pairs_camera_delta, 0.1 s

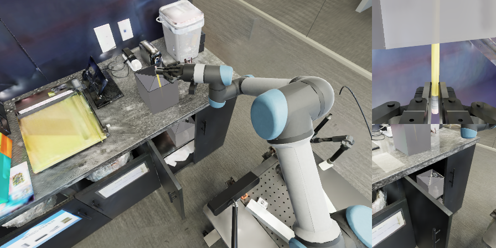R -111 -228 883, -97 -12 21, -23 76 -61, 7. Camera 812, -1 -56 -83

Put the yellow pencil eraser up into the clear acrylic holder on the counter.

position x=+0 y=+16 z=+20 rotation rx=-0.4 ry=+0.0 rz=-0.1 grip=-4
